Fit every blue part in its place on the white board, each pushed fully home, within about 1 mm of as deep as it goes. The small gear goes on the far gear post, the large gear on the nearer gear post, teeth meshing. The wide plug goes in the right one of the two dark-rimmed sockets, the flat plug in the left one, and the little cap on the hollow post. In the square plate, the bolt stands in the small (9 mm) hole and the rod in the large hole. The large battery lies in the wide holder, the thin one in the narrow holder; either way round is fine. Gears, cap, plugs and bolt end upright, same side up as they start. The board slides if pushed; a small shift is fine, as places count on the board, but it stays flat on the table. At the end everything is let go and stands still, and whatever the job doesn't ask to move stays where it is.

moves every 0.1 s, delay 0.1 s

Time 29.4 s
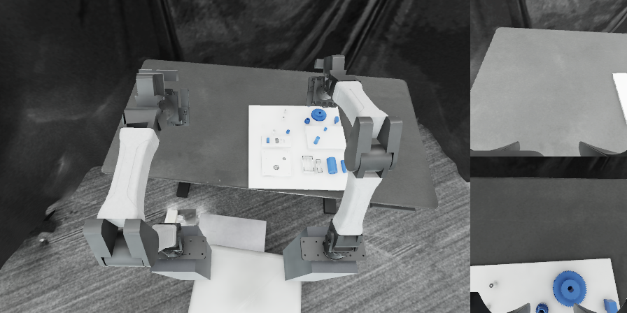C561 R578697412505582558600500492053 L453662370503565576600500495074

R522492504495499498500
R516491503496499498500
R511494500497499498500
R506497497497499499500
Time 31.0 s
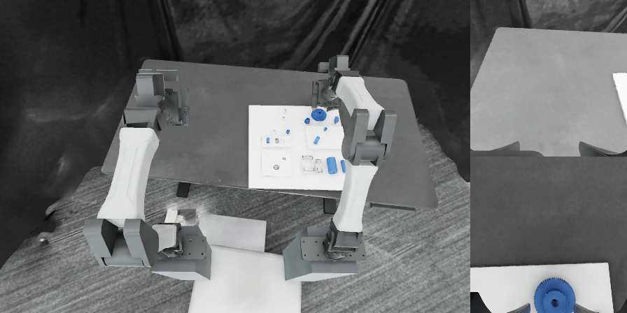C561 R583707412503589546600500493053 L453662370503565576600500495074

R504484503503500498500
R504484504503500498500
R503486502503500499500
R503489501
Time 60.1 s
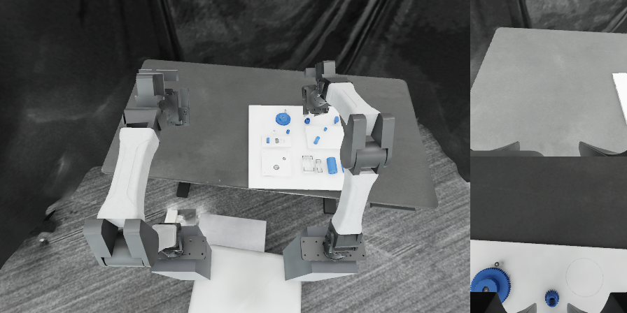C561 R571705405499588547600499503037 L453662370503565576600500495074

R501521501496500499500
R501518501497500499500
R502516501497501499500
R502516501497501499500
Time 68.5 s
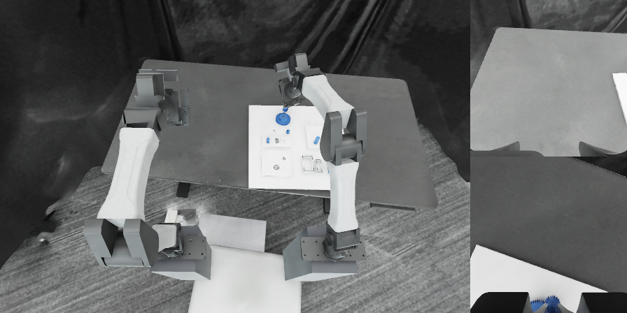C561 R549706416486586549596499530011 L453662370503565576600500495074

R502503499
R502503499
R501502499
R501502499
R501502498
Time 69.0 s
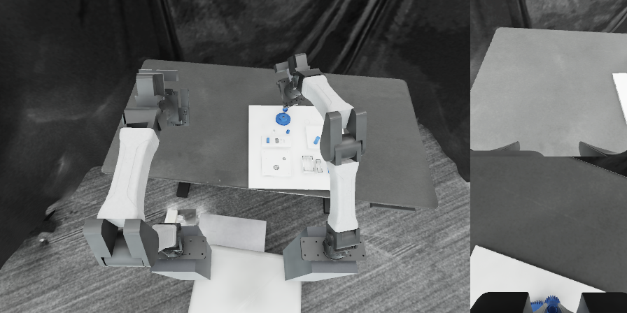C561 R550707416487586549596498529011 L453662370503565576600500495074

hold
hold
R499498499
R499498499
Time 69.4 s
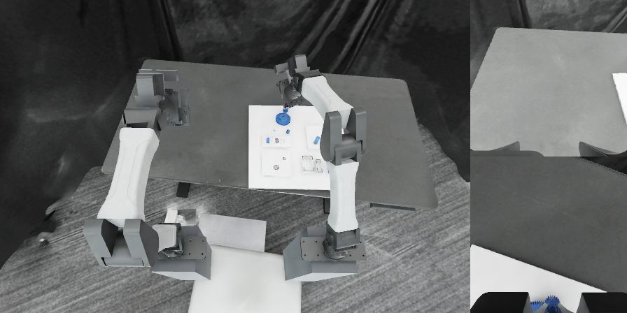C561 R550707416487586549596498529011 L453662370503565576600500495074

R500498499
R500498499
R499498499
R499498499
R500498499
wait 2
R499500500
R499502500
R499504501
R499506501
R499508501498500500490
R499510502496500499490
R499511502494500498490
R499510502493500498490
R499505501495500499490
hold
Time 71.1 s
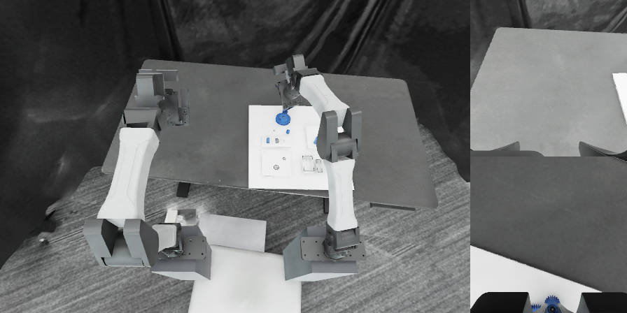C561 R550711417488589543596499529011 L453662370503565576600500495074

hold
hold
hold
hold
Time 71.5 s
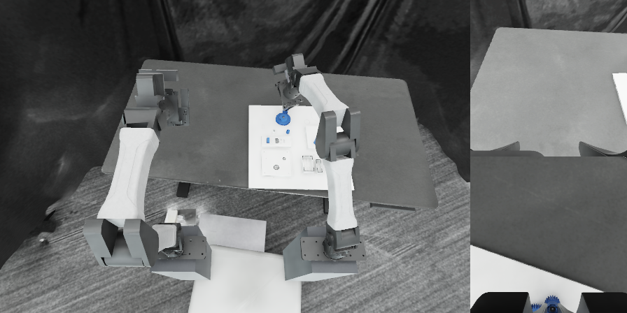C561 R550710417488590542596499529011 L453662370503565576600500495074

hold
hold
hold
hold
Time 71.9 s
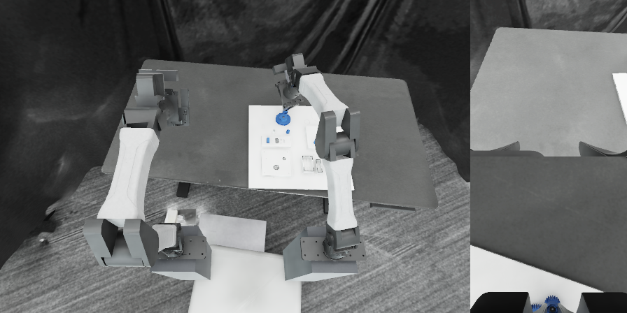C561 R550711417488590542596499529011 L453662370503565576600500495074

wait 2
R500499500
R500499499
R500499499500500500524
R500499499500500500524
R500495499501500500522
R500491499
R500479500504500501500
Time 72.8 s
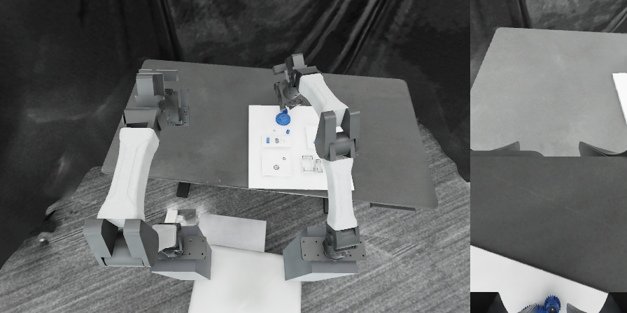C561 R550711417488590542596499529036 L453662370503565576600500495074

R499467500506500501500
R501454500510500502500
R503441500513501503500
R513439499515502503500
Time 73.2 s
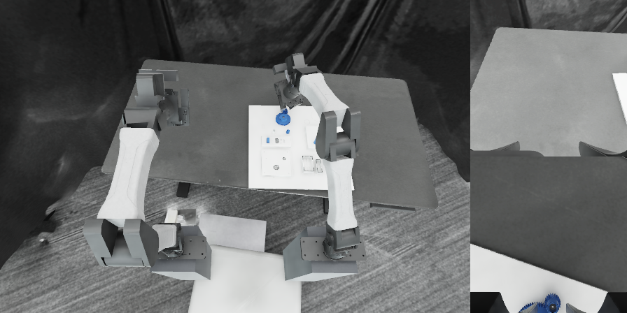C561 R550707415488590543596499529035 L453662370503565576600500495074

R521444501516504503500
R533461499515506502500
R544476497514508502500
R540484498511507501500
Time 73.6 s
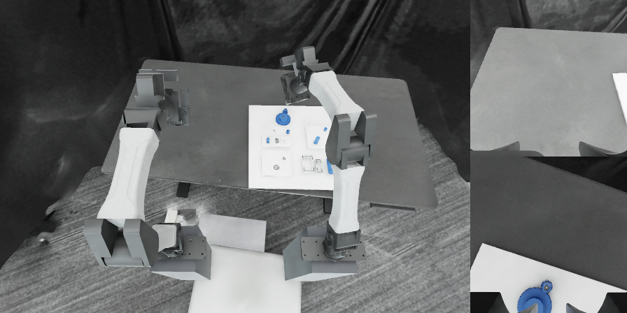C561 R554697414488585552596498526035 L453662370503565576600500495074

R539483500512506501500
R538478502515506501500
R541476499516506501500
R529474501514504500500
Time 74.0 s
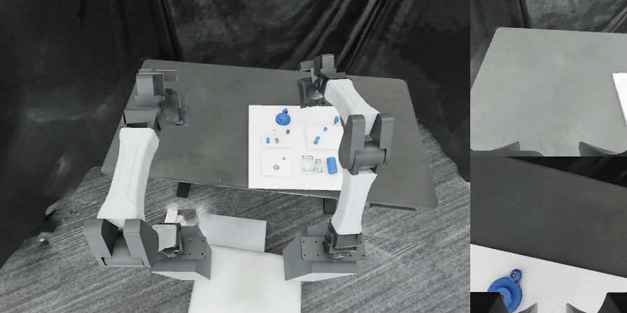C561 R569699410493582556599498516035 L453662370503565576600500495074

R533474504515504500500
R536477502515505500500
R542481495514506500500
R532481497512504500500
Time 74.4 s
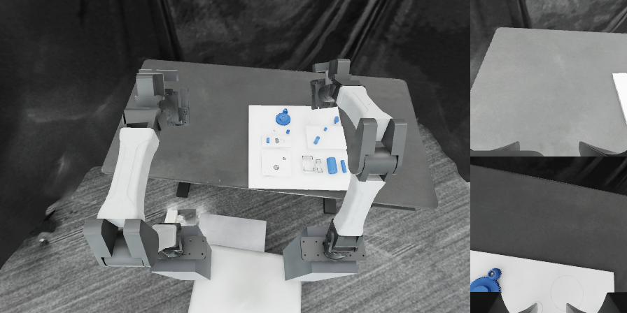C561 R580698408496578563600497509035 L453662370503565576600500495074

R535478499513504499500
R536478499514504499500
R531479497513503499500
R529482497512503500500
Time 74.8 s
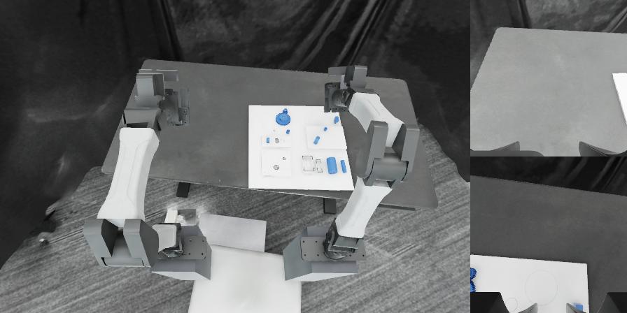C561 R591697406500574568600497503035 L453662370503565576600500495074

R528483498511503499500
R520484499509502499500
R513487499507501499500
R509490499506500499500
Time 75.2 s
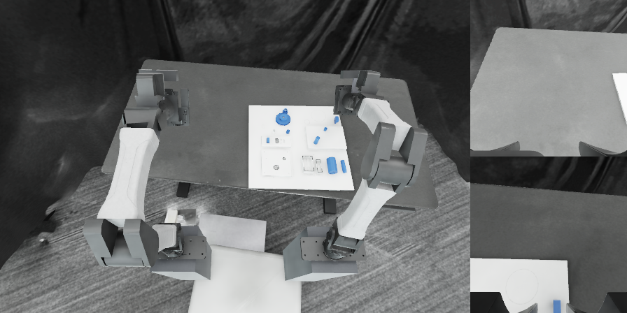C561 R599698406503571571600498498035 L453662370503565576600500495074

R506496498504500499500
R504500497
R502501498502499499500
R502501498
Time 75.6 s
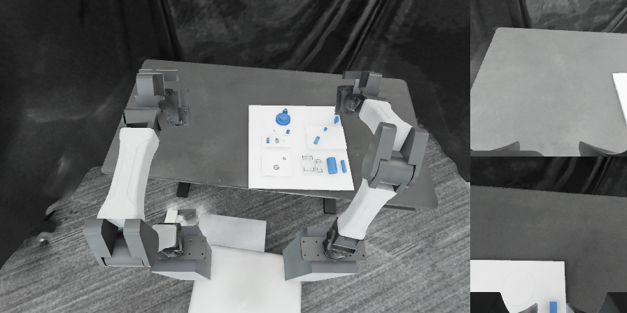C561 R599698406503570571600498498035 L453662370503565576600500495074

R502503498501499499500
R502507498500499500500
R502509497
R502510497499500500500
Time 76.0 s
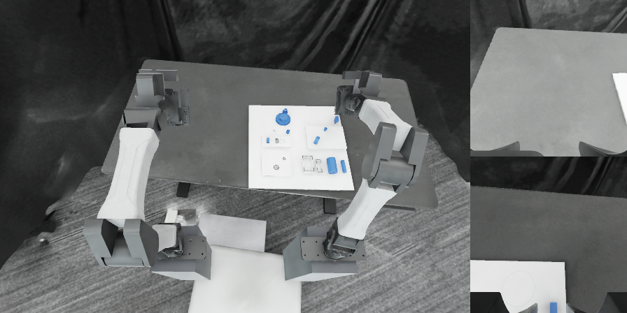C561 R599699406502570571600498499035 L453662370503565576600500495074

R503509497
R503506497
R503504497
R503503497
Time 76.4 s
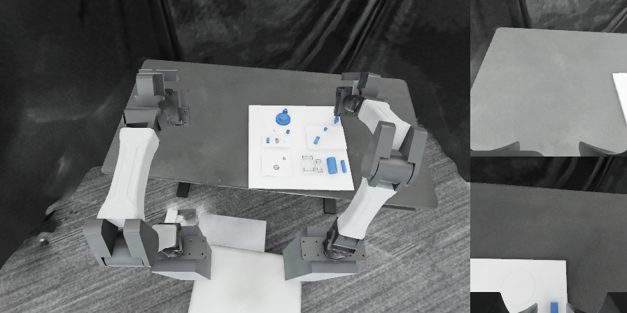C561 R599700406502571571600499499035 L453662370503565576600500495074

R503503497
R503503498
R503503498
R503501498
R502499499
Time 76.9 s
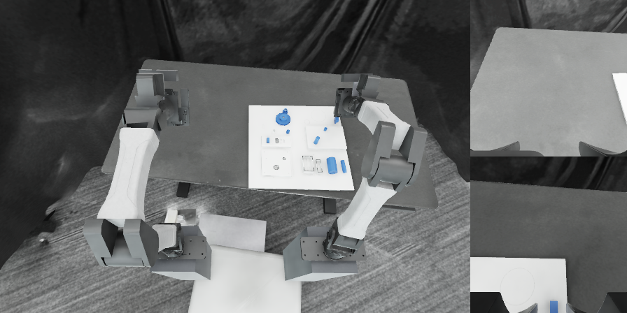C561 R599701406502571571600499498035 L453662370503565576600500495074

R501498500
R500497501
R500497501
R500497500
R500497500
R500497500
R500497500
R500497500
R500497500
R499497500
R500497500
R500497500
R500498500
R500498500
R500498500
R500498500
R500498500
R500501500499500500500
R500505500
R500511500498500500500
R500515499497500500500
R500516499497500500500
R500520499496500500500
R500523499495500501500
R500525499495500501500
R500528499495500501500
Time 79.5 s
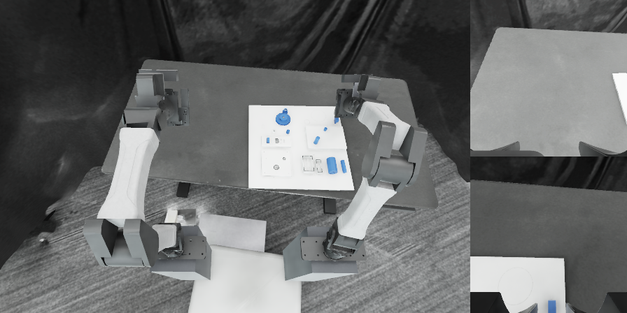C561 R599702405502571571600498499035 L453662370503565576600500495074

R500528499495500501500
R500527499495500501500
R500525499495500500500
R500523499496500500500
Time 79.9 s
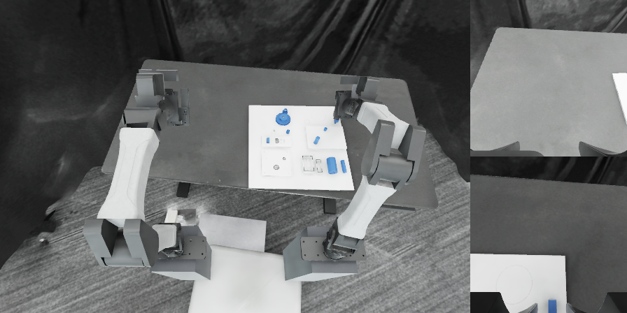C561 R599705405502572569600499499035 L453662370503565576600500495074

R501521500496500500500
R501520500497500500500
R501520500497500500500
R500519500497500500500
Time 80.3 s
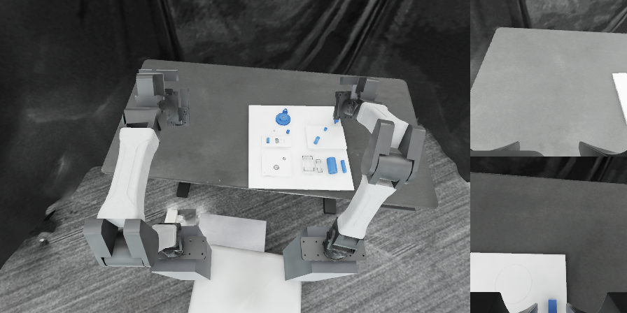C561 R599706405502572569600498499035 L453662370503565576600500495074

R500517499497500500500
R500511498
R500504499
hold
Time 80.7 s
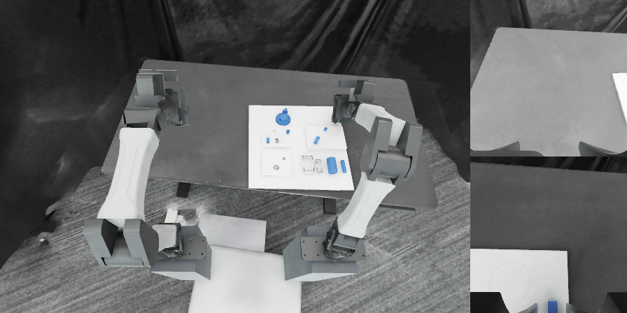C561 R599710405501574567600499499035 L453662370503565576600500495074

hold
hold
hold
R501499499499501500465
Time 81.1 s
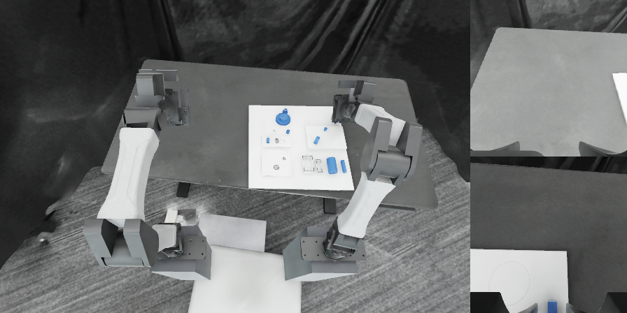C561 R600710405502574567600499499035 L453662370503565576600500495074

R501499500500501500465
R500499500500500500479
R500499500500500501491
R499499500500500501491
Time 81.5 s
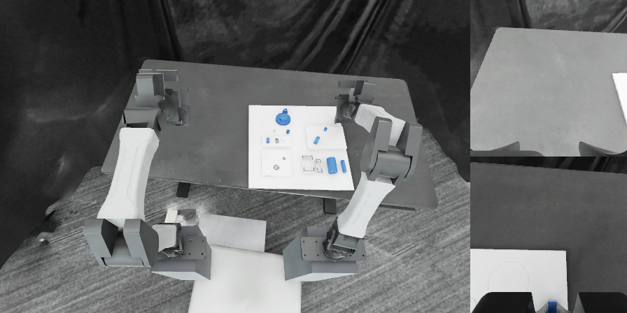C561 R600710405502574567600498499009 L453662370503565576600500495074

R499499500500500501491
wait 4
R499495500
R499491500501500500491
R499479500504500500491
R499468501507500499491
R498454500510500498491
R496444500512500498491
R488449496511500498491
R481461492508501498491
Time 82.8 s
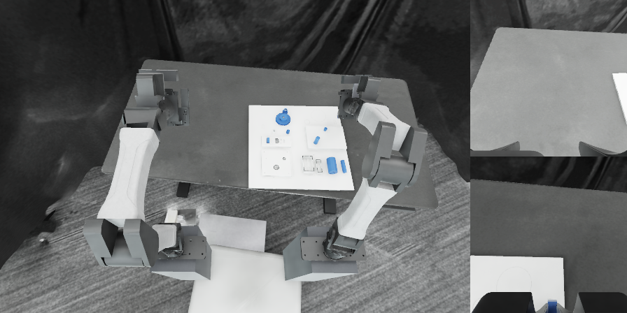C561 R600700405503569573600497498009 L453662370503565576600500495074

R469479486503501498491
R460490484
R468494486
R471493486500504499491
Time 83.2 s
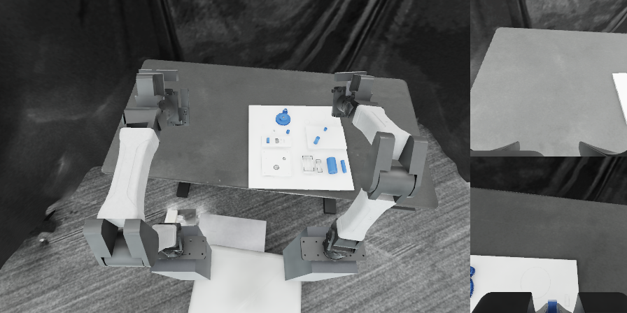C561 R587694401501567574600496502009 L453662370503565576600500495074

R472490486501505498492
R467490483500506498491
R475491486500505498491
R475492485500505498492
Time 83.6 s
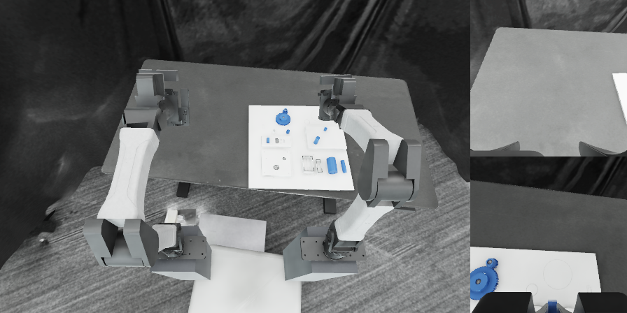C561 R575693398503568574600494502009 L453662370503565576600500495074

R475494483499506498492
R470494479499506498491
R476493484499504499491
R475493484499504499491
